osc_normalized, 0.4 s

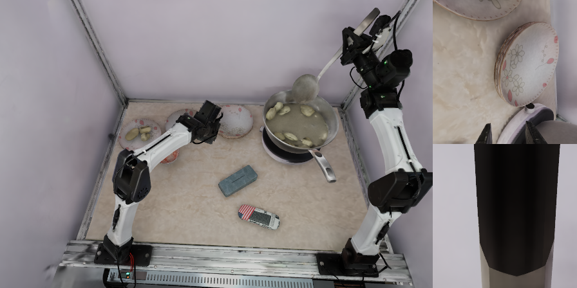R 576 -320 529, 86 40 31, 44 -90 -6, 9. L 473 89 145, 55 -23 -80, 75 -29 60, 27. Camera -127 42 965, 54 4 -84, 5 -100 -1

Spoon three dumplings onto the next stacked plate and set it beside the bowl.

[0.000, 0.000, 0.000, 0.000, 0.000, 0.000, 1.00, 0.012, -0.043, -0.002, -0.001, -0.002, -0.015, 0.43]
